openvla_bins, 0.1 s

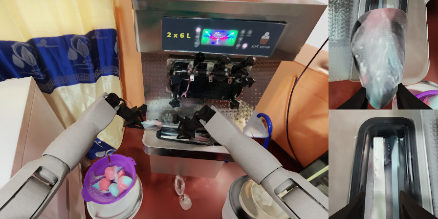R 77 130 862, -58 51 64, 13 -72 68, 44. L -114 81 840, 60 56 58, -4 74 -67, 33. Base. Camera 712, 1 -72 -70

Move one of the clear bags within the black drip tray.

128 128 130 123 130 126 126 128 128 128 128 128 128 81 128 128 128
